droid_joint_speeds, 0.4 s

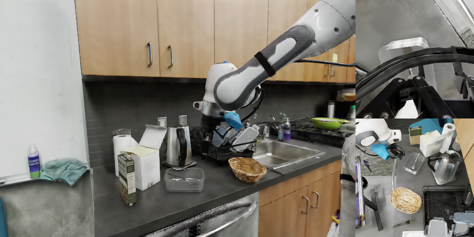R joints 9 -25 -4 -152 -6 140 -25, 446 29 297, 23 -1 -97, -53 83 -14, 44. Camera 24 541 523, 74 -66 -12, -67 -75 -3

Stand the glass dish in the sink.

[0.15, 0.35, -0.11, 0.08, 0.19, 0.31, -0.39, 0.50]
